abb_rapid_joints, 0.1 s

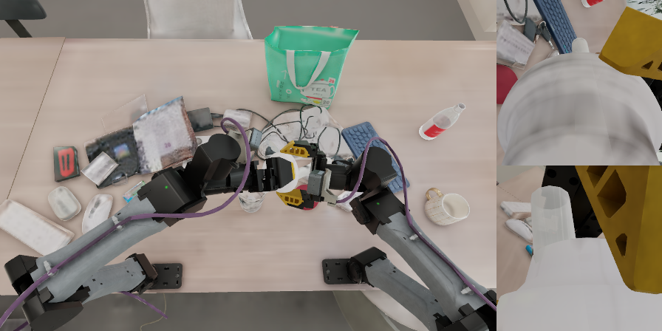R joints 22 58 36 19 -61 -41, 210 -68 291, 13 99 -3, 79 -8 61, 90. L joints -52 77 73 -26 18 -59, 208 -50 297, 25 -84 -48, -22 -53 82, 93. Camera 4 21 850, 37 -2 -93, -3 -100 1
T_ROB_R: MoveAbsJ [22.2,58.2,36.0,18.8,-60.6,-41.0], vmax, fine, tool0;
T_ROB_R: g_MoveTo 89.7;
T_ROB_L: MoveAbsJ [-52.4,77.5,73.0,-25.6,18.4,-58.8], vmax, fine, tool0;
T_ROB_L: g_MoveTo 93.0;

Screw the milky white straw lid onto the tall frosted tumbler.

T_ROB_R: MoveAbsJ [22.2,58.2,36.0,18.7,-60.6,-41.0], vmax, fine, tool0;
T_ROB_R: g_MoveTo 79.7;
T_ROB_L: MoveAbsJ [-53.3,79.2,73.1,-23.4,17.3,-59.2], vmax, fine, tool0;
